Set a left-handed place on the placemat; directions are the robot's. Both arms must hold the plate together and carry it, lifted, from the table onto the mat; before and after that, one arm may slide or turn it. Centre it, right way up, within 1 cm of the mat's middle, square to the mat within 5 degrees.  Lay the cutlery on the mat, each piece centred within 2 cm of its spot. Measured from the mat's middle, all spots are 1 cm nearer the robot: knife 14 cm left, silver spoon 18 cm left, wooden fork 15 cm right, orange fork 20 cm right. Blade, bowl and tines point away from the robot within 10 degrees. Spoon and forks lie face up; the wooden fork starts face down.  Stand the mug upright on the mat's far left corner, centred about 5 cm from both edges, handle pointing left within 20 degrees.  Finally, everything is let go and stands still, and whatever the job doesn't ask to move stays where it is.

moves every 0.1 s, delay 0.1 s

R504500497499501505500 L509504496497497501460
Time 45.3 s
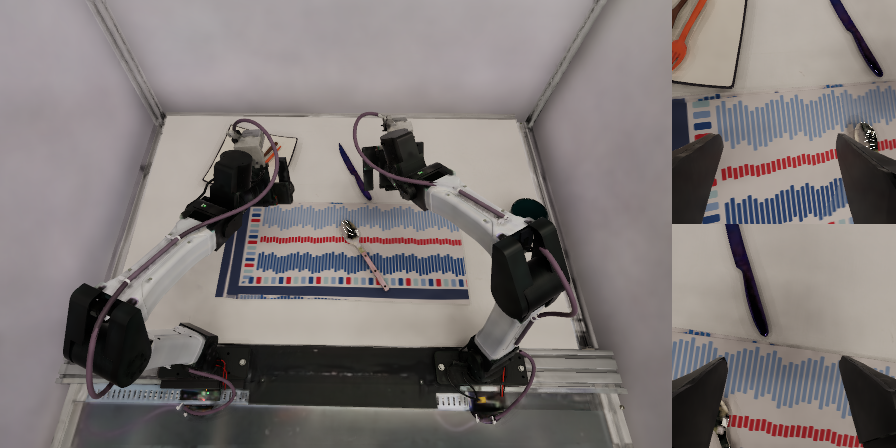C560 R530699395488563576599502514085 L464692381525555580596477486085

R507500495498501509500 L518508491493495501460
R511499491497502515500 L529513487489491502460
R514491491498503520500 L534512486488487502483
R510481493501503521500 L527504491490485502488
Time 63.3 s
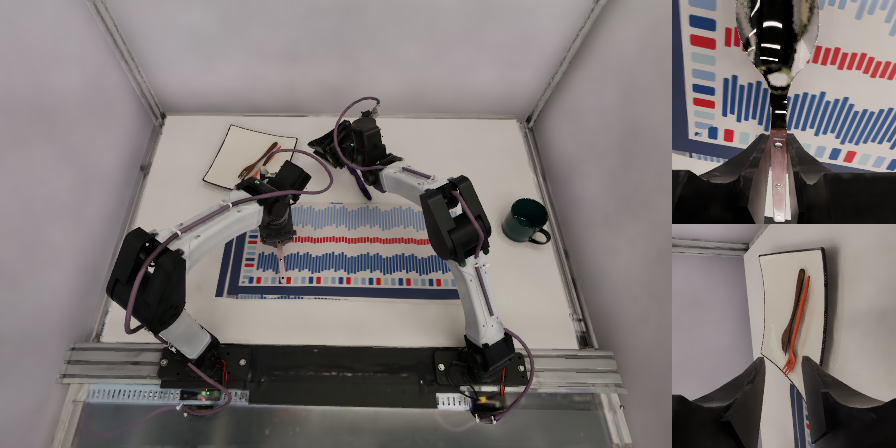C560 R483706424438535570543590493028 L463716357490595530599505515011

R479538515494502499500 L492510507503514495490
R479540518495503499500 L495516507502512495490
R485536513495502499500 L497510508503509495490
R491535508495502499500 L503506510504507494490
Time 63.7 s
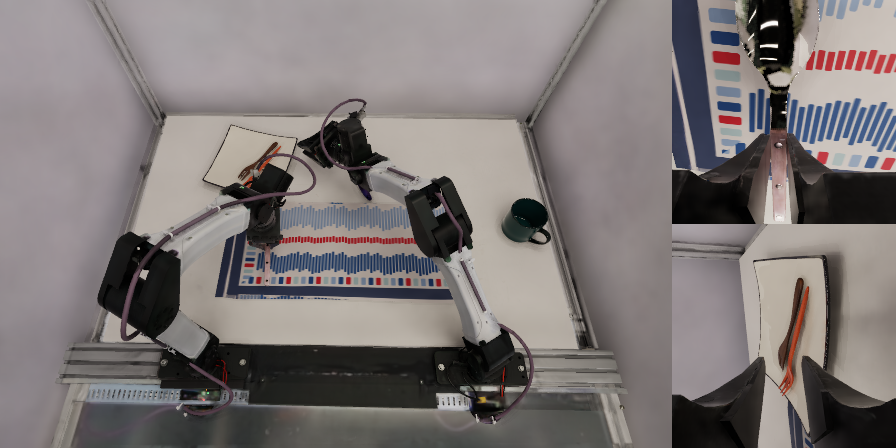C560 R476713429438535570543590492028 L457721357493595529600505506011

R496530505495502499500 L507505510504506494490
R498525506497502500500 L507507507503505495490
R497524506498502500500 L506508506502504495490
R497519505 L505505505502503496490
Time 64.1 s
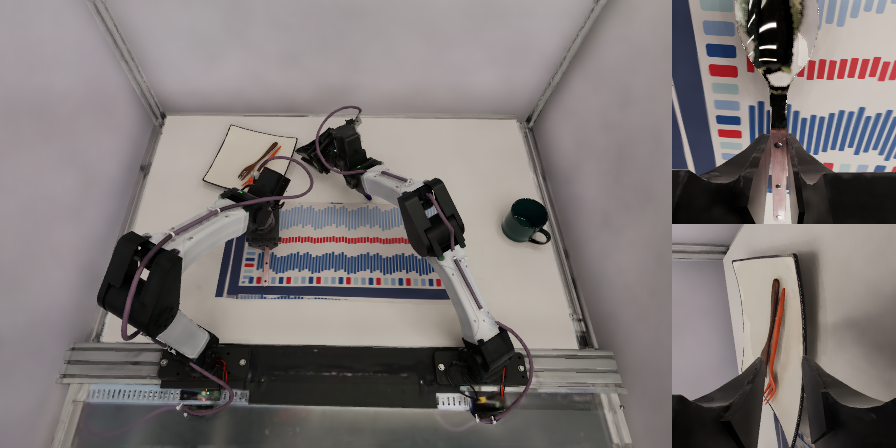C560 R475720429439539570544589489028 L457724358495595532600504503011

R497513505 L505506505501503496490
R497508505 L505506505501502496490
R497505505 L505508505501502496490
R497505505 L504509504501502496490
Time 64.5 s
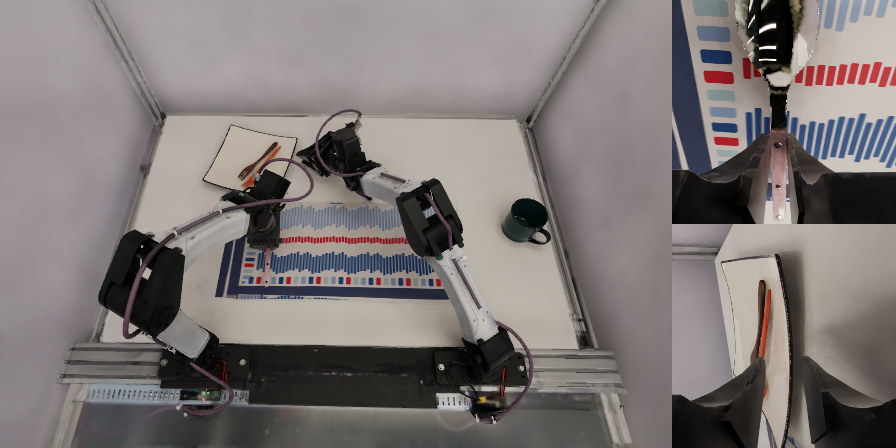C560 R475723429440540570545589488028 L458726358496595532600503503011

R497506504 L504509504501502496490
R498505502 L505507505501502496490
R499503500 L505504505501502496490
L505501505501502496490
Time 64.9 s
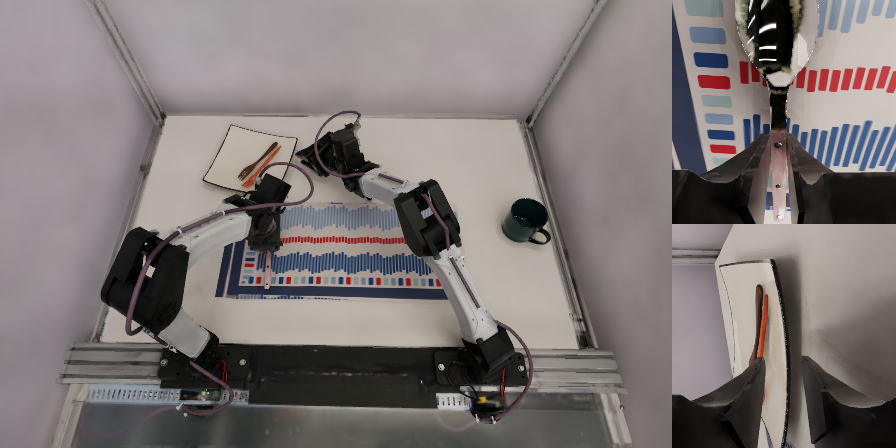C560 R474724430440539570544589488028 L457729358496595532600504503011

R500497500 L504499504501502496490
R500498500 L504499503501502496490
R500497500 L504499503501502496490
R500498500 L503499502501502497490
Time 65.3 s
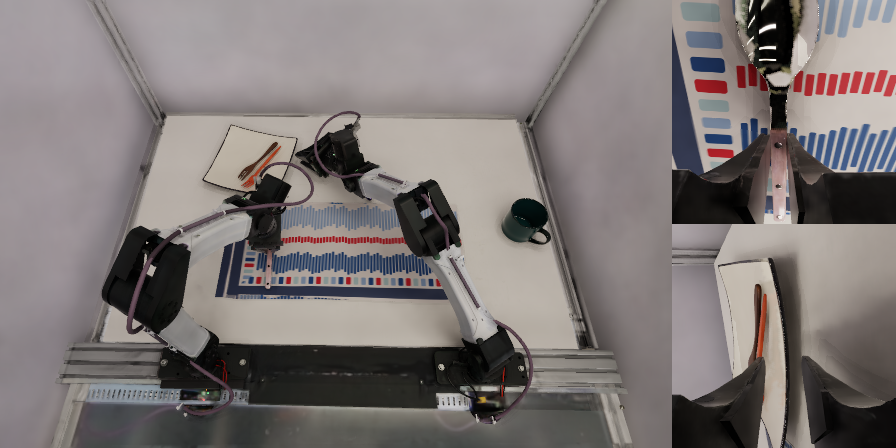C560 R474725430440539570544589487028 L458729359497595533600502503011

R501498500 L502498502501502498490
R500498500 L502498502
R500498500 L501498501
R500498500 L500498501
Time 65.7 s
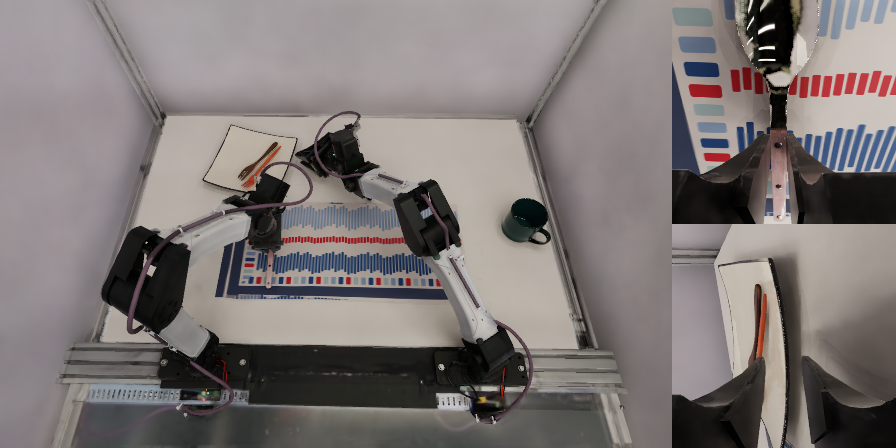C560 R474725430440539570544589487028 L459730359499594533600500501011

R500498500 L500498500
R500498500 L499498500
hold
hold
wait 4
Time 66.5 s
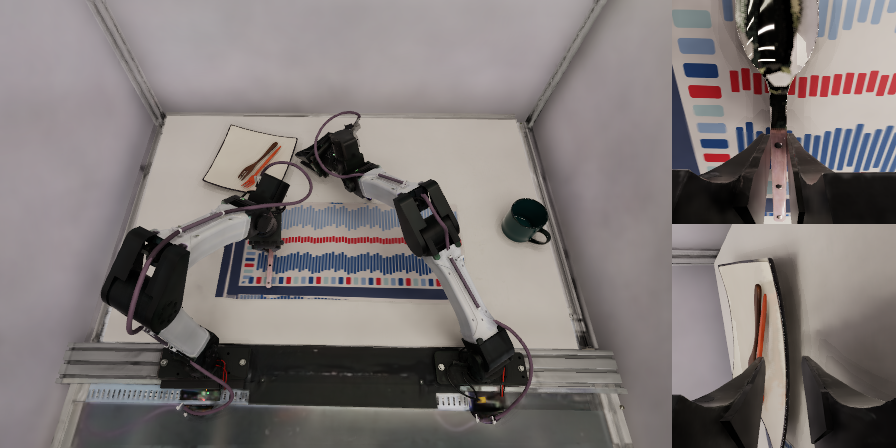C560 R474725430440539570544589487028 L459729359500594533600500500011

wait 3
L499504500
L500507500
L500508500
L501507501
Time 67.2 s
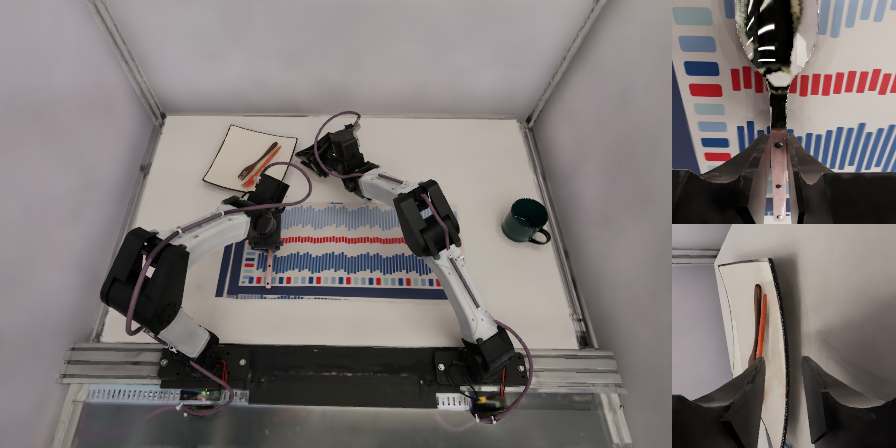C560 R474725430440539570544589487028 L458730359500594533600500501011

L501505503500500500515
L501504503500500500515
L501504503500500500514
L502504503
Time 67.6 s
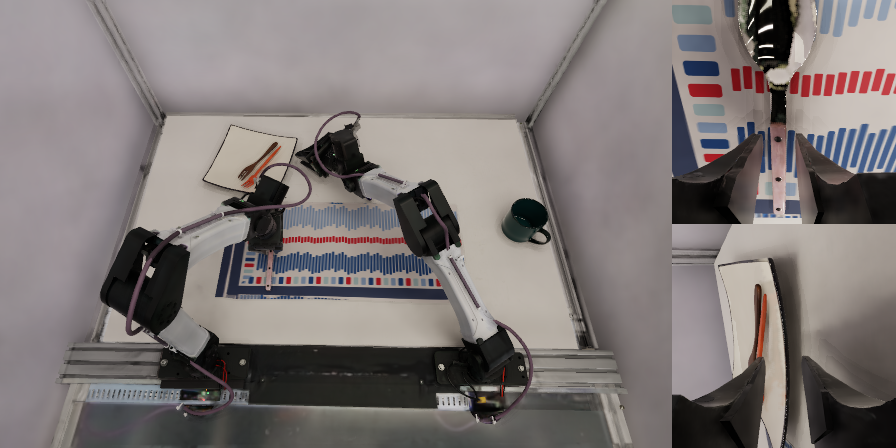C560 R474725430440539570544589487028 L458730359500594533600500501025

L502504502
L501504501
L501504501
L500491500
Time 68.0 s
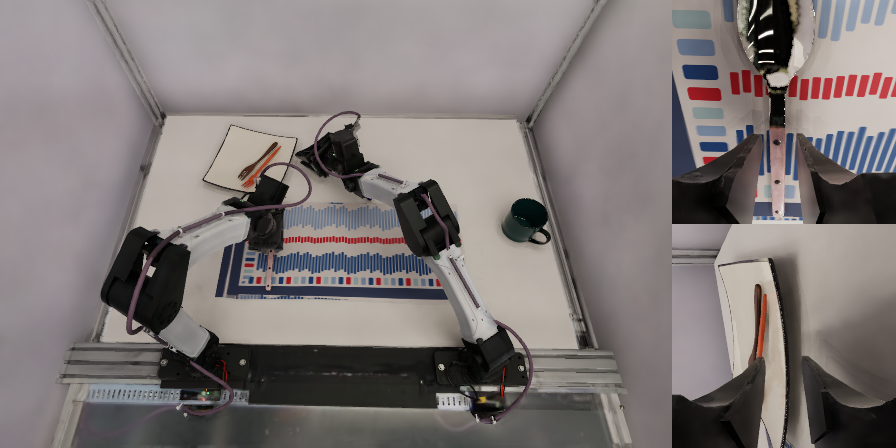C560 R474725430440539570544589487028 L459731359500594534600500501025

L500478500
L500463500
L500450500
L495440506502500496500
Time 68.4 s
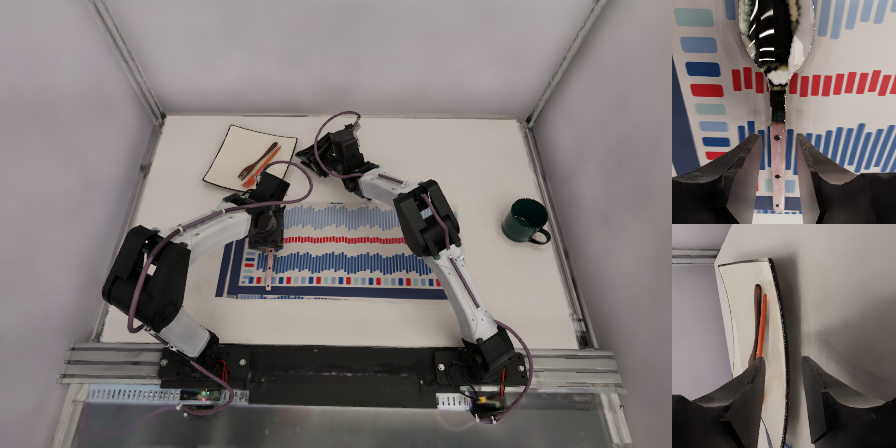C560 R474725430440539570544589487028 L459728360499595532600501501025

L490436509501499493500
L482452518501499488500
L479470523500500484500
L482485520500502484500
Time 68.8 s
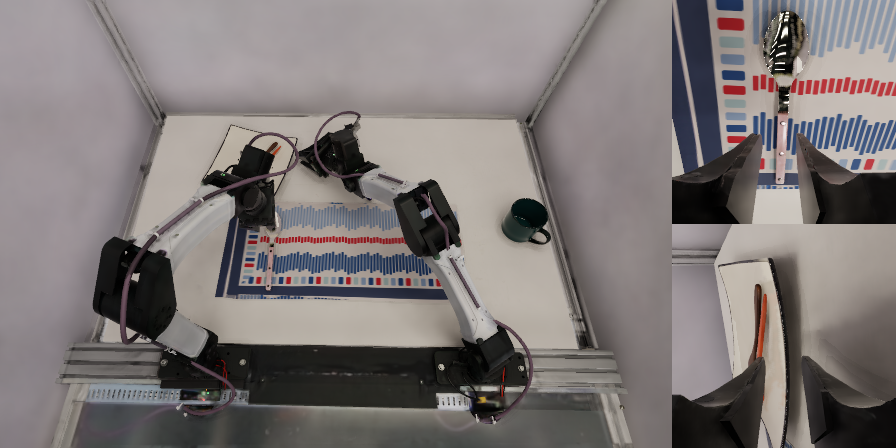C560 R474725430440539570544589487028 L455712367505593537600493505025

L486489525501503482500
L491489534504504480500
L495488537505504480500
L493487541507504479500
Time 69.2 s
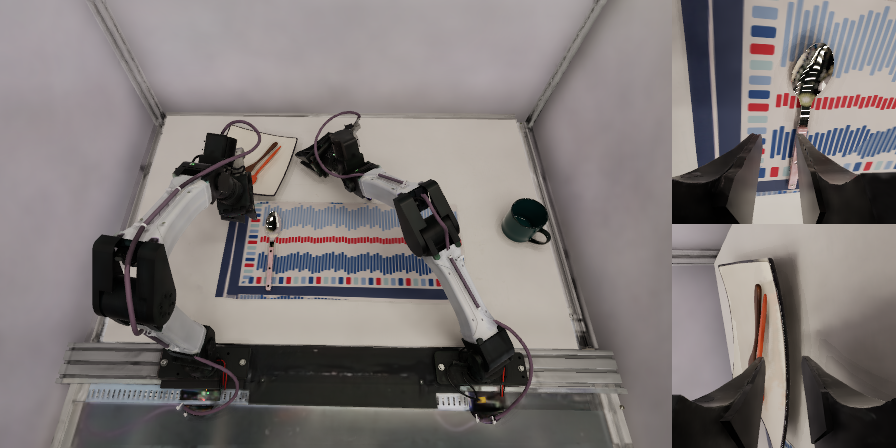C560 R474725430440539570544589487028 L446712373516592535597479510025

L494485542508504478500
L495484540509504479500
L493484542509504478500
L493484543509504477500
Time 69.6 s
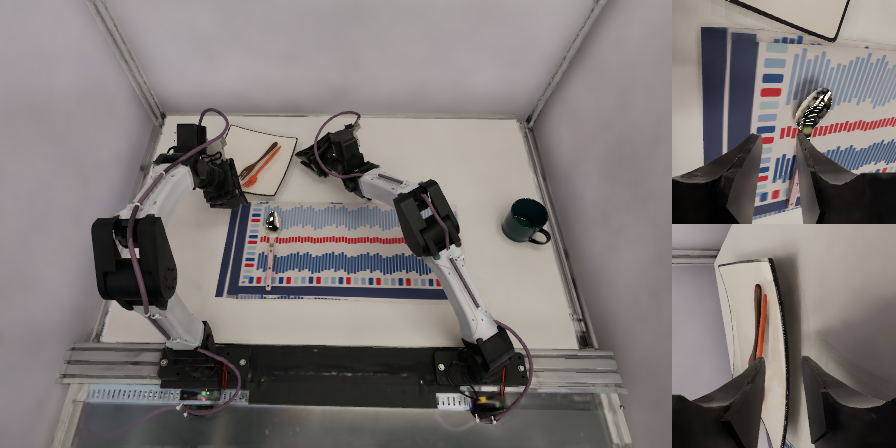C560 R474725430440539570544589488028 L439713384531587539592462512025

L494483541509504479500
L492483541510504479500
L492481541510504478500
L494480538509503479500
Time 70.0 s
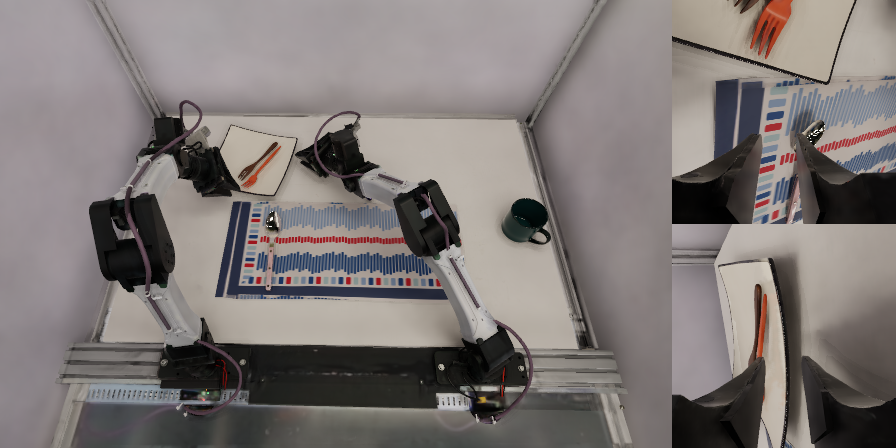C560 R474725430440539570544589488028 L433713395544579543584446512025

L491480540509502478500
L491480540508502476500
L493479537508502478500
L490480539508502477500
